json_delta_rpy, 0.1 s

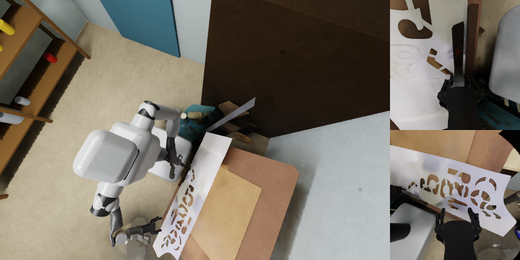R 248 -434 351, 74 30 -60, 36 -93 -2, 72. L 278 -14 185, 61 -17 -78, -78 5 -62, 32. Camera 295 114 1492, -7 16 -99, 92 38 0

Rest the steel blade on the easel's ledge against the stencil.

{"left": {"position": {"x": 1.5, "y": 0.3, "z": -0.2}, "rotation": {"roll": -0.1, "pitch": -0.7, "yaw": 0.0}, "grip": 0.00}}
